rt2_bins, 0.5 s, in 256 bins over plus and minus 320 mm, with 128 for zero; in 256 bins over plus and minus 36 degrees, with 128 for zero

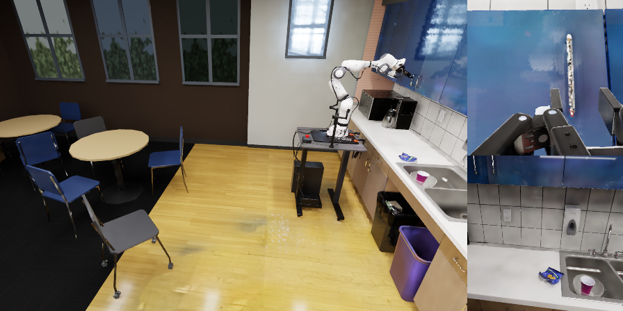R 530 -12 717, 84 -2 -54, 1 100 -2, 36. Camera -818 -2785 1165, -12 88 -45, 99 13 0

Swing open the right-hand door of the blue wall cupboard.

0 128 128 128 128 128 128 149
